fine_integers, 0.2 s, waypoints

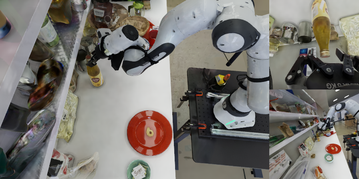R 779 -175 257, 67 -14 -73, 22 98 2, 72. Camera 496 369 1008, 3 -45 -89, -100 -8 0
77901,-17455,25714,2704,23702,-838,7169

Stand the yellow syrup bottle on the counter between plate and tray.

78496,-17534,25679,2656,23603,-1004,7162
